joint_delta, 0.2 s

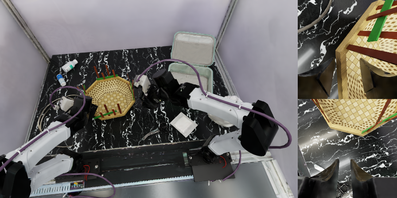R joints 43 75 53 -19 -19 -15, 230 -20 164, 30 73 -61, 92 -38 0, 21. L joints -24 57 26 -20 -29 -76, 263 248 82, 71 22 -67, 66 -53 53, 47. Camera -179 -18 848, 53 -3 -85, -9 -100 -1

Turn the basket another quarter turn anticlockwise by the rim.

R500500500500500500501 L498505503486507498503
